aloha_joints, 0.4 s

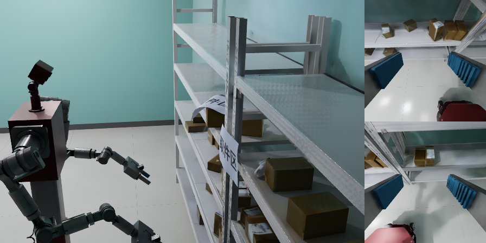R joints 114 -89 73 76 -8 -54 -158, 516 -377 -330, 73 -2 -68, -3 -100 -1, 74. L joints -78 -88 105 -101 19 43 -23, 471 376 -375, 75 0 -66, 1 -100 0, 74. Torso joints 288. Base. Head 0 34. Camera 425 -1762 768, 11 93 -34, 99 -12 0
[-1.368, -1.543, 1.837, -1.771, 0.325, 0.757, -0.404, 1.00, 1.988, -1.546, 1.276, 1.329, -0.136, -0.947, -2.750, 1.00, 0.288, 0.000, 0.000, 0.000, 0.000, 0.600]

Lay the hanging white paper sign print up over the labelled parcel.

[-1.368, -1.543, 1.837, -1.771, 0.325, 0.757, -0.404, 1.00, 1.988, -1.546, 1.276, 1.330, -0.136, -0.945, -2.750, 1.00, 0.316, 0.000, 0.000, 0.000, 0.000, 0.598]
